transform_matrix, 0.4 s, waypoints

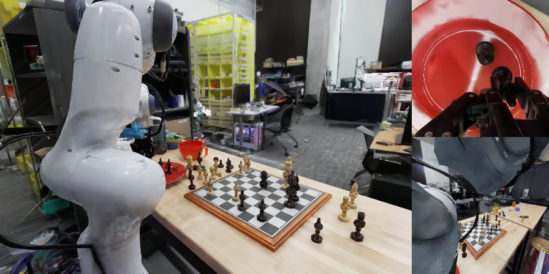R 308 469 73, 0 0 -100, -42 91 0, 22. Camera -100 -405 431, 64 73 -26, 75 -66 -3
matrix: -0.908 -0.419 0.004 0.308 -0.419 0.908 -0.004 0.469 -0.002 -0.005 -1.000 0.073; gripper: 0.022

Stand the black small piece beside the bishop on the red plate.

matrix: -0.907 -0.421 -0.001 0.310 -0.421 0.907 0.001 0.478 0.001 0.001 -1.000 0.074; gripper: 0.000
